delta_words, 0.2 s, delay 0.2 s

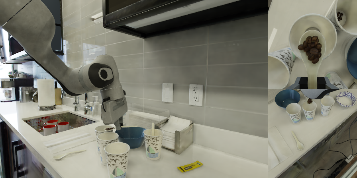R -59 207 604, 22 98 -5, 22 0 97, 12. Camera 367, 0 9 100, 100 0 0

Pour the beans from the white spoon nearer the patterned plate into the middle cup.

R left 1 down 5 tipnear 4 tipright 17 close 4
